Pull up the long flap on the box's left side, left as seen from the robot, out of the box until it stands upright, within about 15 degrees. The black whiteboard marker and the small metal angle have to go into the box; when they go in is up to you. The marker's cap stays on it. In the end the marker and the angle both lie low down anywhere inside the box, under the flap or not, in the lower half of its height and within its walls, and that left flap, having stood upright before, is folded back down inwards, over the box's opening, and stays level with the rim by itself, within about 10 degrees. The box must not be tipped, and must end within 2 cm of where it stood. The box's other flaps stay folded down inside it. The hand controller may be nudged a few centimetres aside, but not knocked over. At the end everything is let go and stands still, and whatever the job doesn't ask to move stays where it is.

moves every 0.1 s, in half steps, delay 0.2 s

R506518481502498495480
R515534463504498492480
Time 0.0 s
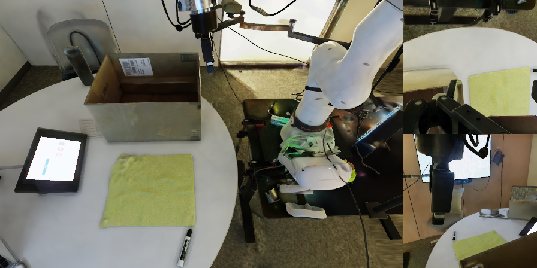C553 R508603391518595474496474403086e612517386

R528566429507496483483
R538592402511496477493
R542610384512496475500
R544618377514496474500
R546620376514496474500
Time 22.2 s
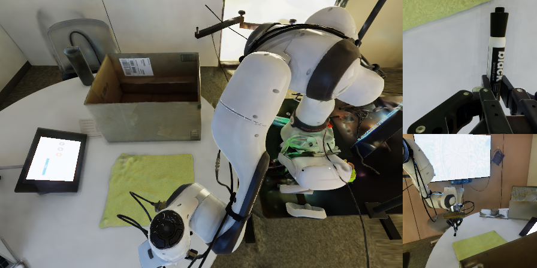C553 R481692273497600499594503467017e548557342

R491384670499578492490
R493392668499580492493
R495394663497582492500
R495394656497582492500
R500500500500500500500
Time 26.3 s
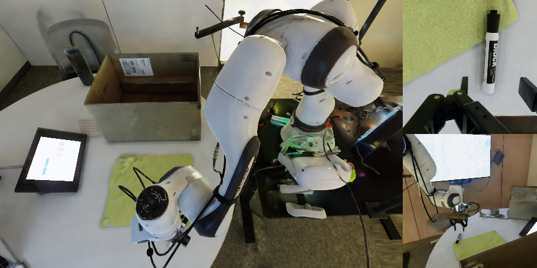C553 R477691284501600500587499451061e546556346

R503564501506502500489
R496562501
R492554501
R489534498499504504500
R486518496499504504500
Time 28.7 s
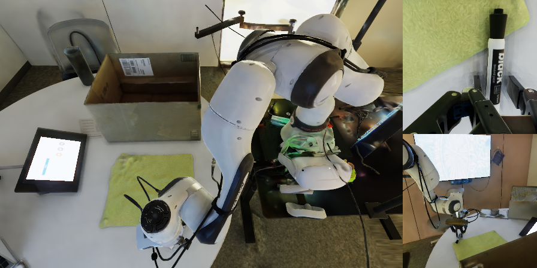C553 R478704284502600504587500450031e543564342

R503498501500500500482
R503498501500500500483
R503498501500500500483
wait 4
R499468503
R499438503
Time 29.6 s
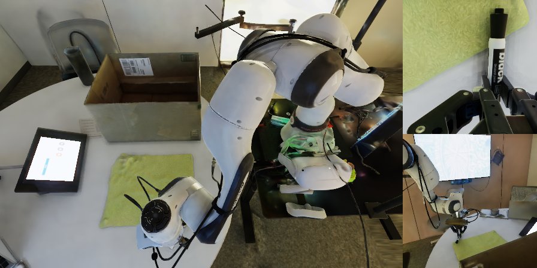C553 R478704284502600504587500450017e544563342

R492394526500512500490
R489358553501524497490
R482350595501546497490
R480354625501562496490
R480368644500574494490
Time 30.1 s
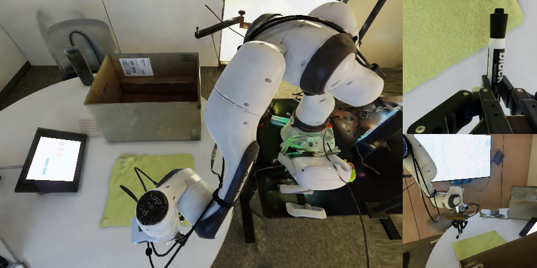C553 R475691286500600504583502445017e547555345

R484378649498578494490
R485384647498578494490
R487386640496578495490
R486386636496578495490
R484384630496578495490
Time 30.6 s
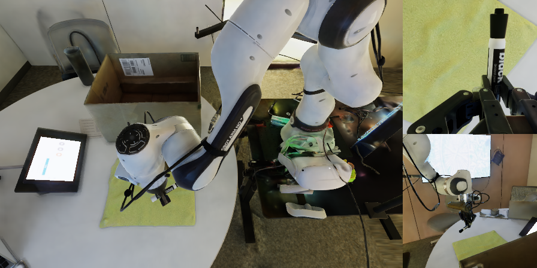C553 R466666314500600504550504414017e555539358

R481384629494578496490
R478386626494578496490
R477392629495578498490
R473396630495578498490
R468406632495578498490
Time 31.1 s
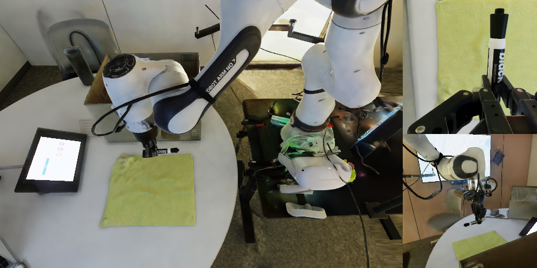C553 R460645342500600505502505400017e564529368

R462412634492578496490
R457424638493580498490
R452432642493580498490
R451446644493580498490
R447456646493580498490
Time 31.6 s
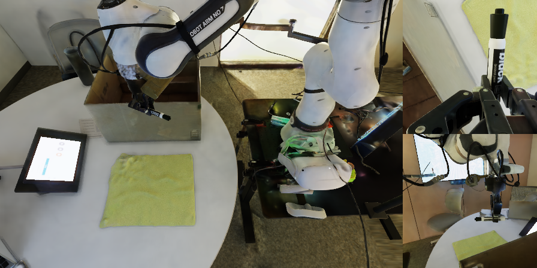C553 R455629373500600504452504412017e568526376

R442470649493578498490
R436484651493578498490
R432504653495578498490
R430518651495580498490
R432548638495580498490
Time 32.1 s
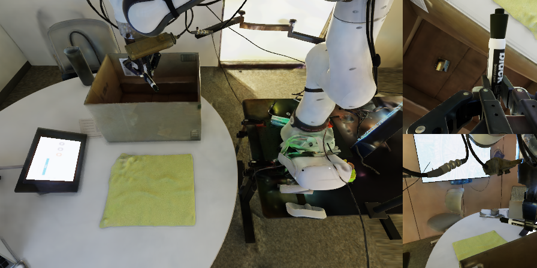C553 R450621403499600503417501444017e565527382

R433570623495578498490
R439614593495554498490
R443646568495528498490
R448674533496510499490
R455690509
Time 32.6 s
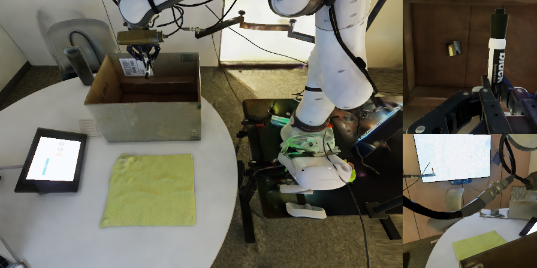C553 R444630434501600503400501493017e552537388

R461696490
R466698480494496502490
R473686478491496503490
R477676476486494503490
R478660467480494503490
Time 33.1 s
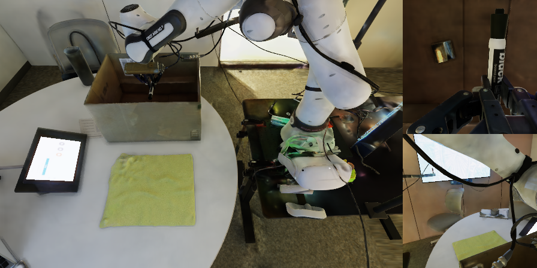C553 R441664438502600504400502499017e539551390

R477650459473492503490
R473606435461492505490
R472570412449492505490
R471532404447494506490
R475506403446494504490
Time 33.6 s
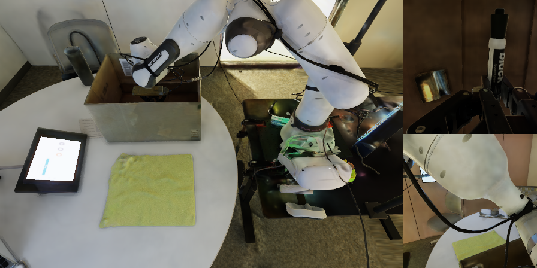C553 R442691431503600493400503499017e532563393

R477496428461492503490
R479498450472492504490
R481502469482492504490
R483506474484492503490
R483508476486492503490
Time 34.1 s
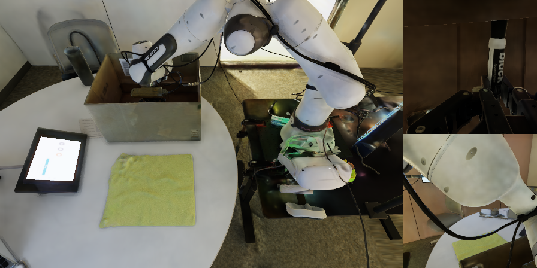C553 R441692421503597474400503499017e532565398

R484508478486494503490
R484506484489494504490
R487506494493496505490
R491504499
R496500499
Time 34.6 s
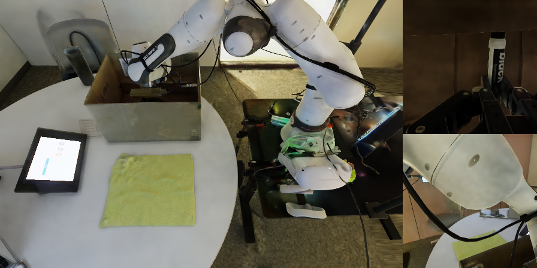C553 R440693418502595469400502497017e531567399

hold
R501496497
R502498499
R504498499
R504498501
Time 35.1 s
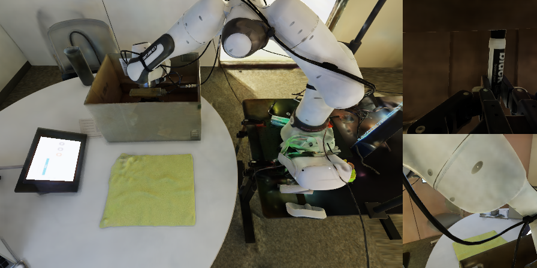C553 R438693418501595468400500496017e531568399

R504498501
R504498501
R504498501
R504498501
R506486487499500498490
R508472474497502499490
R510460467495502498490
R513452464493502498490
R512458485495502498490
R511468509
R509476533
R510482552501504497490
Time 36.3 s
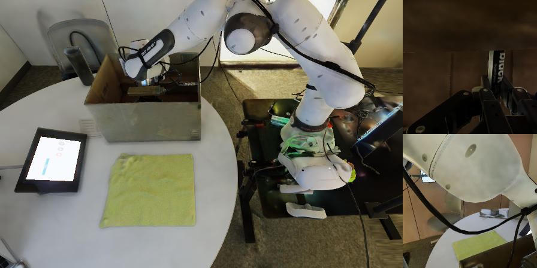C553 R438688414502594466400500495017e532565398

R505472570506502498490
R501460582510502499490
R499440587519498500490
R499426587525496500490
R500406578531496498490
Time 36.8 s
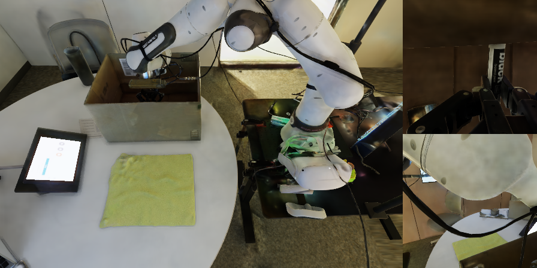C553 R439684423501594467400500498017e533563400

R501392570533498497490
R501382557535500496490
R502374548535502496490
R505370534530502496490
R509368525527504497490
